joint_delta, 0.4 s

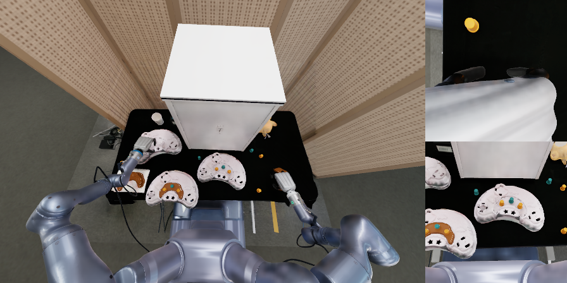R joints 23 -73 -19 -82 -73 72 -8, 289 -417 76, -1 20 -98, 99 13 1, 33, tips 5 100 112, -7 129 139, -14 88 86, -30 82 72, -47 87 67. L joints -44 -76 -2 -69 50 35 11, 496 354 94, -3 -20 -98, 100 6 -4, 33, tips -14 105 116, -4 132 140, 8 84 88, 24 83 75, 41 91 65. Camera 222 -24 901, 37 -1 -93, 0 -100 2

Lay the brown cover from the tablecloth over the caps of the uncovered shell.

R447469486606478525530506t500500499i500499500 L500500500500500500500506t500500500i500500500
